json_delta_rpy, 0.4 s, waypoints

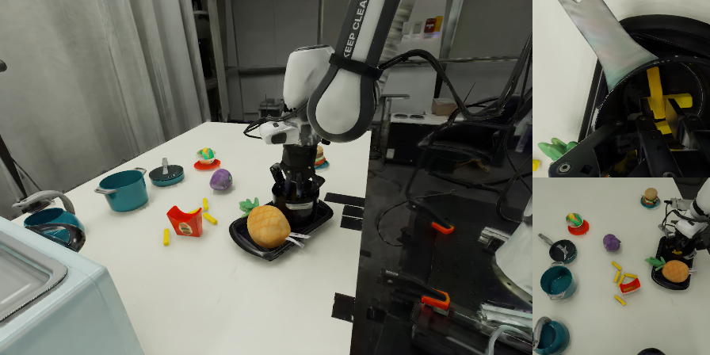R 455 10 51, 12 0 -99, -99 -4 -12, 21. Camera 183 480 407, 53 -71 -47, -82 -57 -6

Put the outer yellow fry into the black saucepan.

{"arm": {"position": {"x": -3.0, "y": -0.6, "z": 38.4}, "rotation": {"roll": 0.0, "pitch": 0.0, "yaw": -2.6}}}
